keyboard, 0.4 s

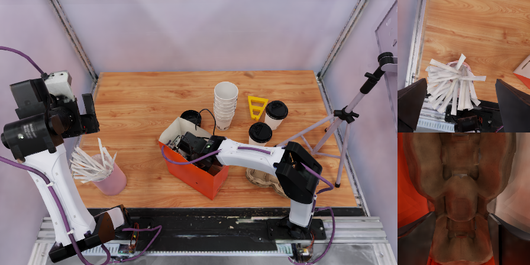R -16 886 369, -30 93 23, 57 -2 82, 64. L -343 575 379, -13 70 71, 98 0 17, 85. Camera 945, -2 85 52, 100 2 0

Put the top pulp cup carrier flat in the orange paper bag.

R> a1 r1 w1 x1
